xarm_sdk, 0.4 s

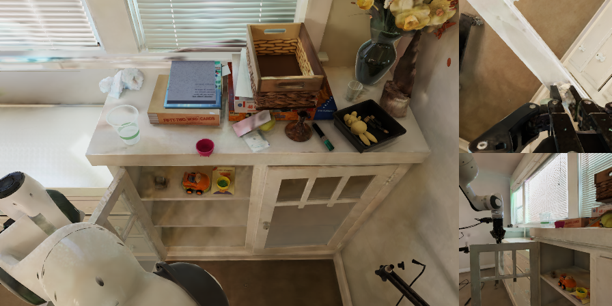R 509 342 293, 2 0 -100, 93 36 2, 14. Camera 96 -23 1143, 59 -14 -79, -23 -97 0
arm.set_servo_cartesian([509.4, 341.6, 293.4, 179.0, 0.3, 111.2])
arm.set_gripper_position(140)

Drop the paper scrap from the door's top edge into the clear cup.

arm.set_servo_cartesian([508.6, 340.9, 326.0, 179.5, 0.1, 111.1])
arm.set_gripper_position(0)
